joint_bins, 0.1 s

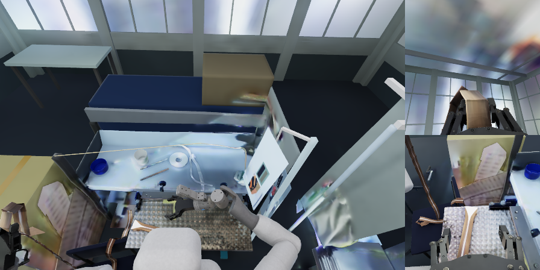R joints 51 41 -56 -116 52 38 33, 328 90 239, 1 91 -40, 100 -2 0, 72. L joints -16 23 -95 -121 -75 63 -53, 134 467 568, 53 -29 79, -48 -87 0, 30. Camera -57 -58 1140, 69 -1 -72, 1 -100 2

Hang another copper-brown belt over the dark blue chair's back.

128 128 128 128 128 128 128 253 159 123 113 129 132 124 115 0
